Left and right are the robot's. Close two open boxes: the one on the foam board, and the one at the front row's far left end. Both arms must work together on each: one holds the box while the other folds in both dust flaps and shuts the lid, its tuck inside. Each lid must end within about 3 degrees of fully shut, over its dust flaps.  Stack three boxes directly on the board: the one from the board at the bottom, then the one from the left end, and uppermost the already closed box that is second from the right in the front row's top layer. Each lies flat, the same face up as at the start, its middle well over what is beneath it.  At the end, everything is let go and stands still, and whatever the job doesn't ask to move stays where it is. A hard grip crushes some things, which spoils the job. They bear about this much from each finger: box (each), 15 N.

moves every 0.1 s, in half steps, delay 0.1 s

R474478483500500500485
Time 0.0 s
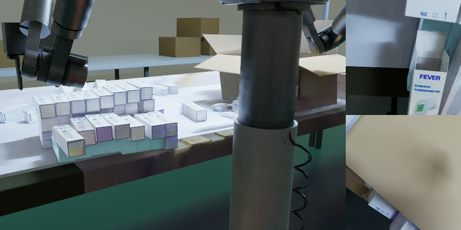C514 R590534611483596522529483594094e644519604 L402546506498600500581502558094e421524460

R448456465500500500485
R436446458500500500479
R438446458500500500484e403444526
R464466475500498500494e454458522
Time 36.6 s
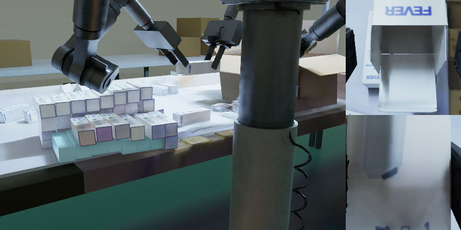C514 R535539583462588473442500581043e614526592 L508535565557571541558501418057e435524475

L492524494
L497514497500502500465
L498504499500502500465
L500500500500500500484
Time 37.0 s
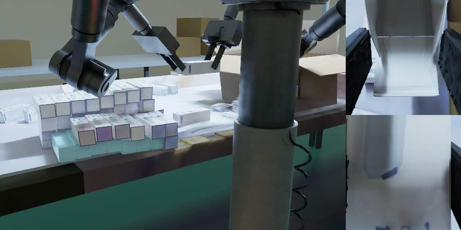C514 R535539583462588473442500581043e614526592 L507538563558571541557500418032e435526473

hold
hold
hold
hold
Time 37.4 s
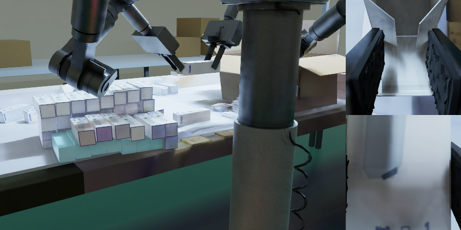C514 R535539583462588473442500581043e614526592 L507538563558571540557500418023e435526473

L506502505
L510502507
L511502509
L513502509
L502496499
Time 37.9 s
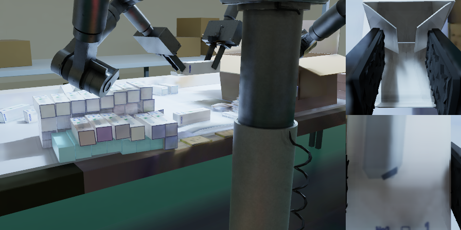C514 R535539584462588473442500581043e614526592 L508539565558571540557500418023e436526473

L489488491
L482490489
L480494487
L480496487
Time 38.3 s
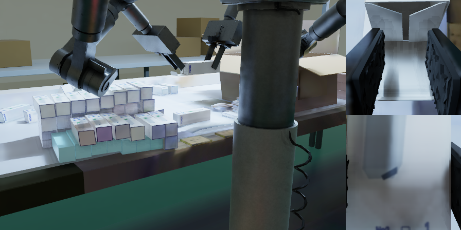C514 R535539584462588473442500581043e614526592 L506537563558571541557500418023e435526473

L480498487
L482506487
L482512487
L482514489
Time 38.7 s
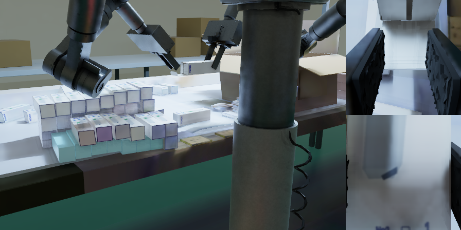C514 R535539584462588473442500581043e614526592 L502537561558571541557501418023e431526470

L485516490
L486518489
L486520489
L498518499
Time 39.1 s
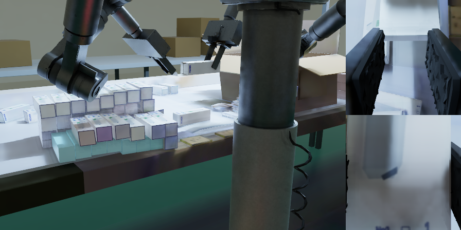C514 R535539584462588473442500581043e614526592 L499541558558571541557501418023e430528467

L510514505
L518506511
L520502513
L505504503
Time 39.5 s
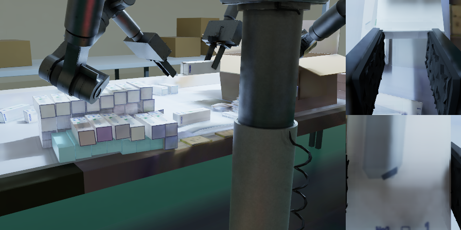C514 R535539584462589473442500581043e614526592 L501543560558571541557501418023e431529466

L489508491
L489514491
L493522496
L505514503e497500497
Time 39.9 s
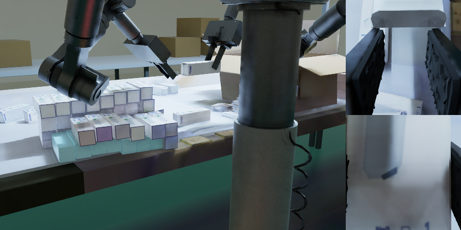C514 R535539584462589473442500582043e614526592 L500545559558571541557501418023e431530465

L514504511e502496508
L517490514
L518480513
L520474513
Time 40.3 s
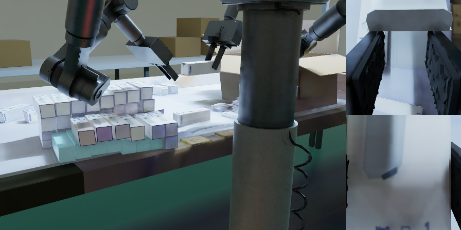C514 R535539584462589473442500582043e614526592 L503545561558570541557500418023e432529467

L518474513
L518474513
L518474511
L518480511
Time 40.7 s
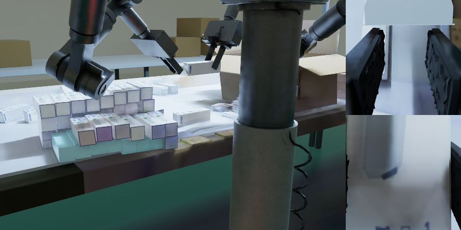C514 R535539584462589473442500582043e614526592 L506540563558570541557500418023e434527471

L516486512
L514490511
L513492509
L508496506
